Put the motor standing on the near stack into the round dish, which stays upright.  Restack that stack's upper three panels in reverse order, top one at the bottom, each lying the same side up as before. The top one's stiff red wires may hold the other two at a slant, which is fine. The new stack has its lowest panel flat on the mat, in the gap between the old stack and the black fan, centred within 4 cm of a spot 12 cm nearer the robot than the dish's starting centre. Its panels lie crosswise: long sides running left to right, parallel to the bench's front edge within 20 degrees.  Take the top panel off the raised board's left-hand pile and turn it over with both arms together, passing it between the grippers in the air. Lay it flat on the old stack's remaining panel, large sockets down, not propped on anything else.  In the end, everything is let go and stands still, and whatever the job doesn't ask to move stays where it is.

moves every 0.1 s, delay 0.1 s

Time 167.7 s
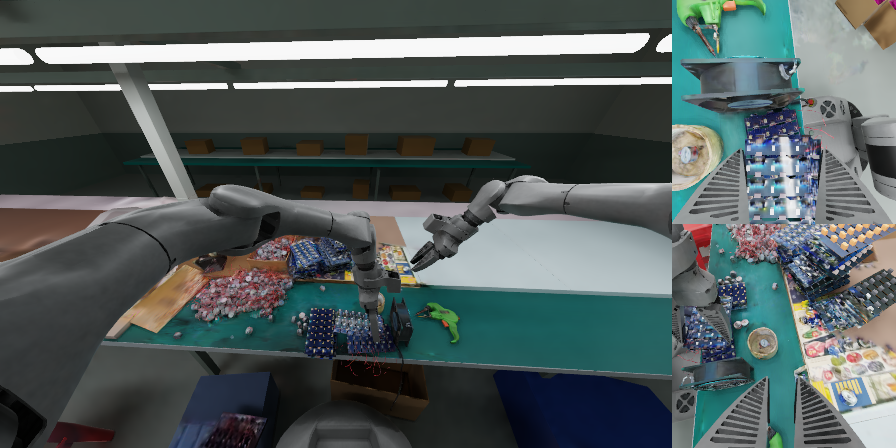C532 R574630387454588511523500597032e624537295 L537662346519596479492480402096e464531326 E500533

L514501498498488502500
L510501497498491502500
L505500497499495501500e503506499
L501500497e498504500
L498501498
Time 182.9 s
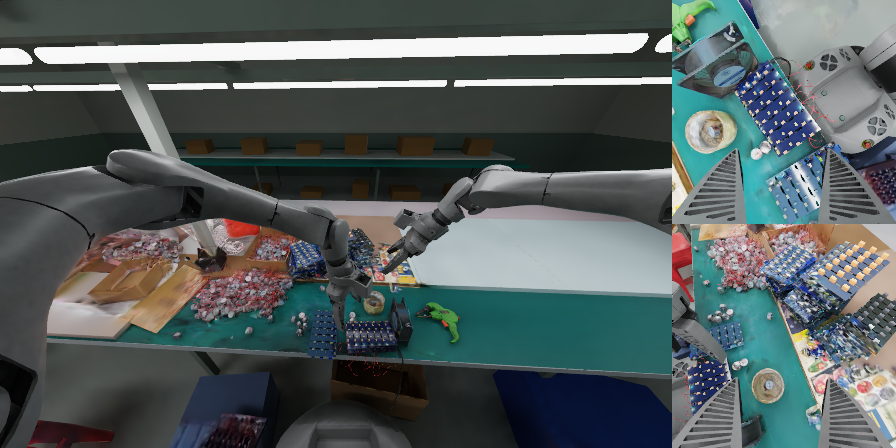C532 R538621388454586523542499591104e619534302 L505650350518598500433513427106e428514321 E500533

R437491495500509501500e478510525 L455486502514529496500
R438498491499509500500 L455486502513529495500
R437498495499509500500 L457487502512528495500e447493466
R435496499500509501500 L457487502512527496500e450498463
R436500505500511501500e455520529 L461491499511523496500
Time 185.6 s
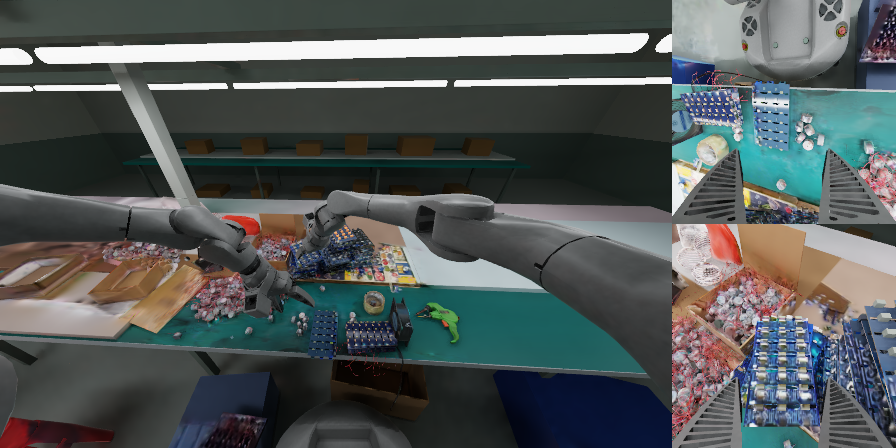C532 R470641416470583547584499554104e554554322 L469643351535593516406534504106e393508295 E500533

R498514499
R499513499
R499508499
R500504499
R501503498
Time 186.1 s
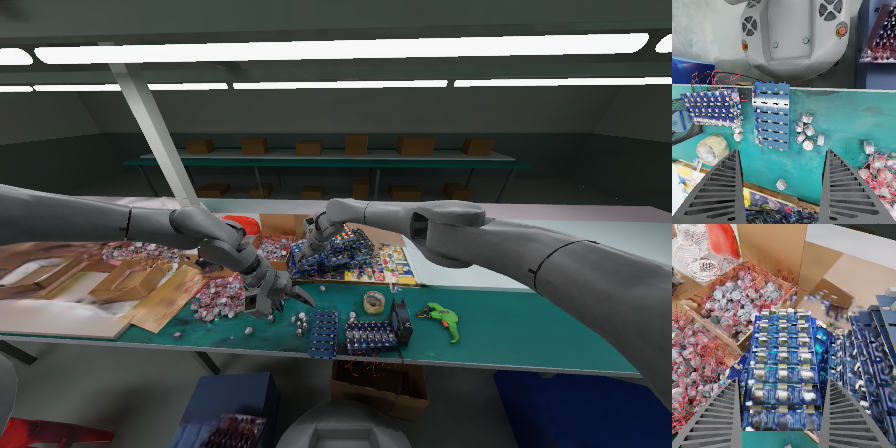C532 R469645416470583547584500554104e552556321 L469643351535593516406534504106e393508295 E500533

R501503498
R501503498
R501502499
R501502499
R501502499
R501502499500499500494
R501502498500499500494
R502502499500500500488
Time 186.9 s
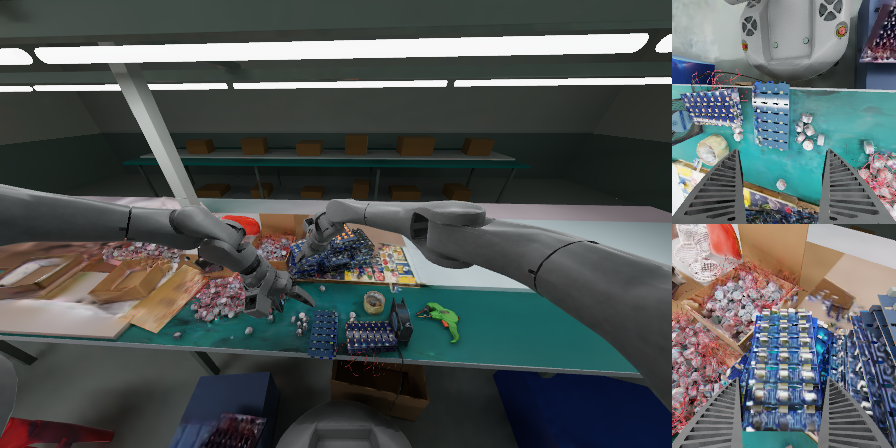C532 R468645416469583547583500555098e552557321 L469643351535593516406534504106e393508294 E500533

R503502500500500499488
R503502500500500499488
R503503499500500499488
R503503499500500499494
R503502499500500499494
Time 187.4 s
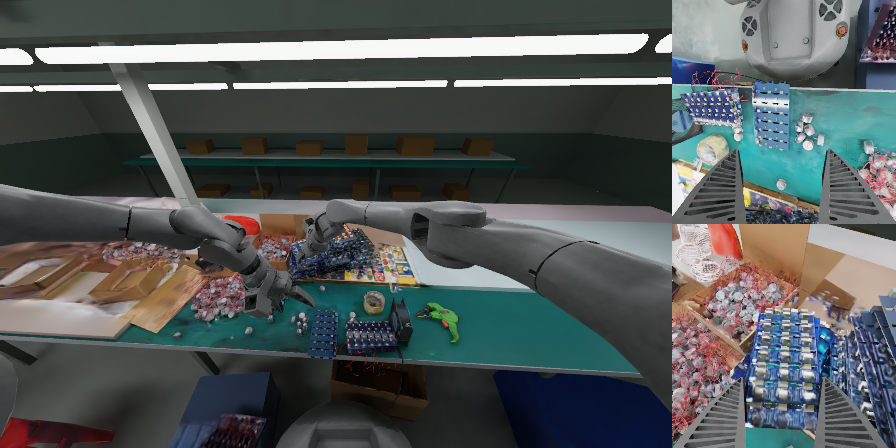C532 R468645416469582547584500555092e553556321 L469643351535593516406534504106e393508295 E500533

R501491498500500499494
R499479498500500500504
R498457491498501505500
R497441487497502509500
R508441476495503518500
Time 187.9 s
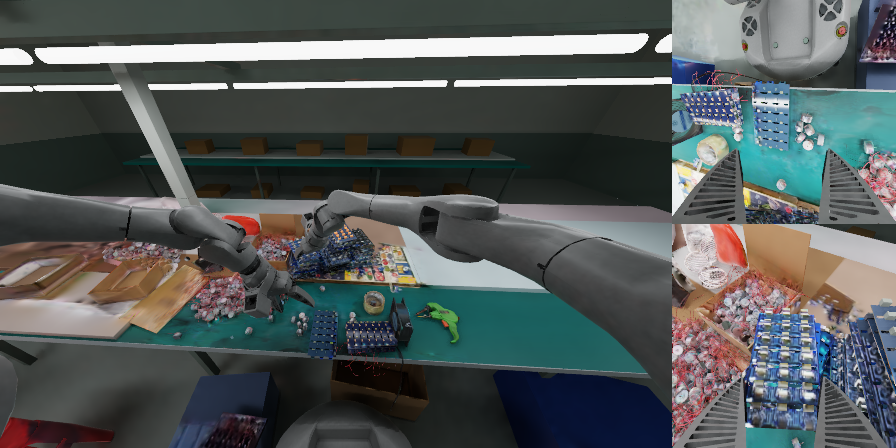C532 R467632412466582546584506554092e563556321 L469643351535593516406534504106e393508294 E500533

R514446466492505526500e580521487
R527465466490508530500e584536470
R530483464488508531500
R530491466488507532500
R531491471489508532500
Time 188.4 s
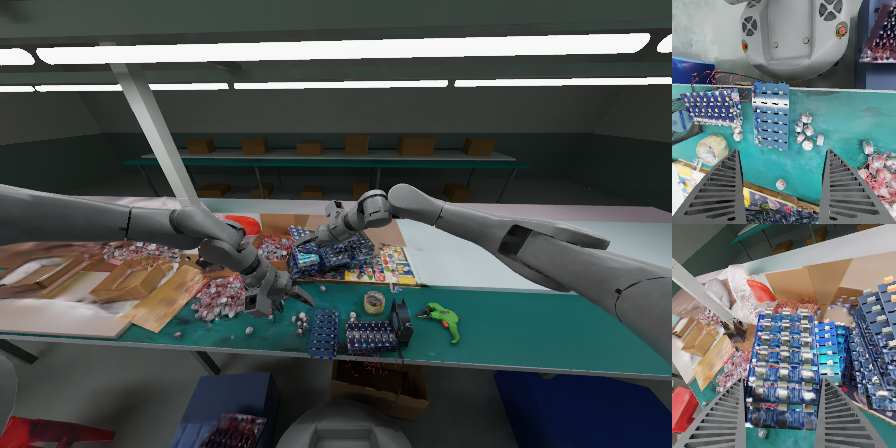C532 R475612395431562538573555541092e595565310 L469643351535593516406534504106e393508295 E500533

R532496471488508532500
R531497471488508532500 Le503496503
R532499473488508532500 Le503496503
R532498473488508532500e523519444 L501498504
R531498474488508532500e515518449 L504491508500498495500
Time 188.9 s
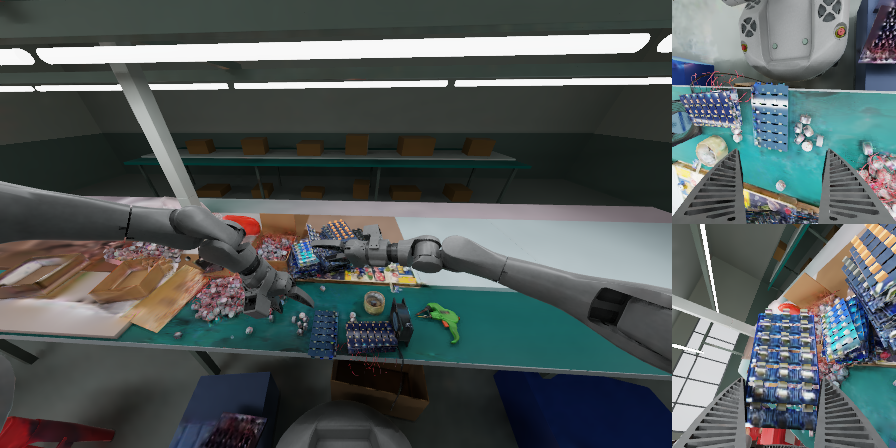C532 R489607380410519540528594518092e615576282 L469642352536592516407535504106e393508294 E500533

R529502472488507532500 L505485512500497490500
R527502476489507528500 L507473521501497482500
R524500480490506525500 L509464528502496477500
R519499483492505520500 L509459532501495474500
R515499485494504517500 L510458533501495472500
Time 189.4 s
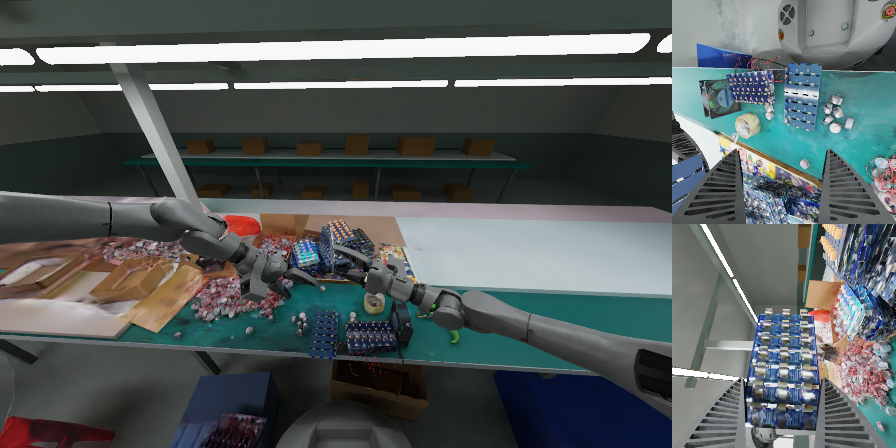C532 R500607371413489548488599503092e618582267 L475627364562575521423564501106e391510291 E500533

R510497489496503513500 L509460532501495473500
R507498492496502510500 L508464529500495474500
R504497496498501506500 L509469525500496477500
R501498498 L508474522500496480500
R500497500 L508480517500497483500
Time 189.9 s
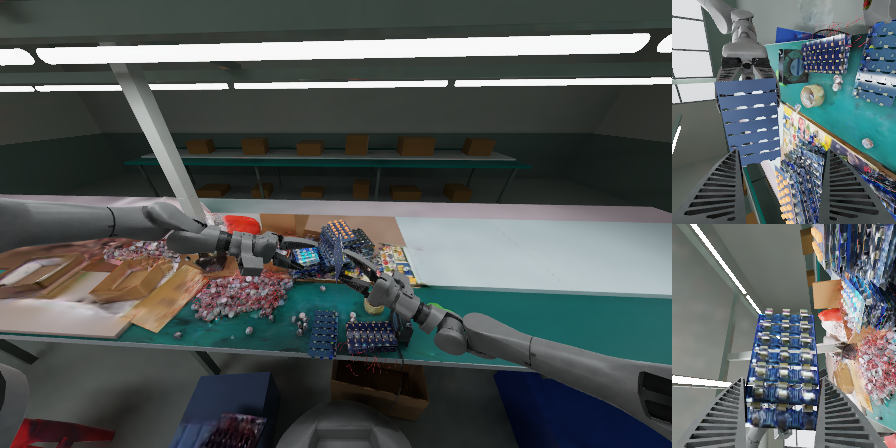C532 R503607367417479551475597499092e617585263 L480606380587540529458591498106e393515296 E500533

R500497499 L507484514500498486500
R500497499 L505489509499499490500
R500497499 L504492506499500493500
R499497499 L503497502500500496500
R500498500 L502500500
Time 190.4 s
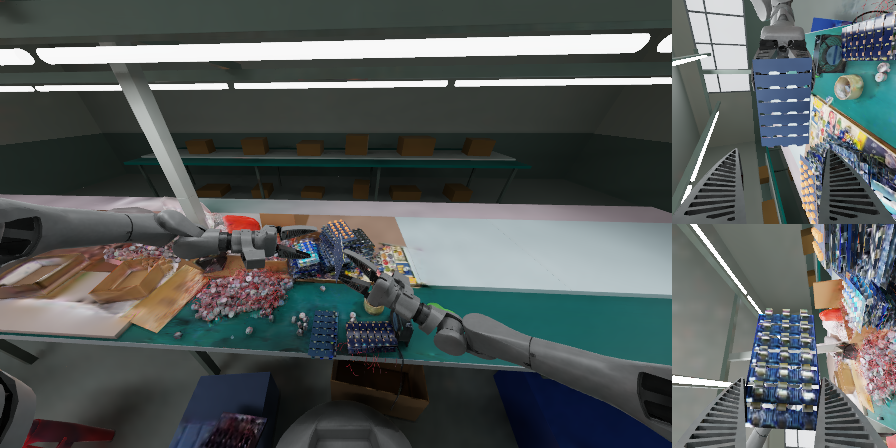C532 R503606367417479551475597499092e617585263 L481599385591525532474597498106e396520301 E500533

hold
hold
hold
hold
hold
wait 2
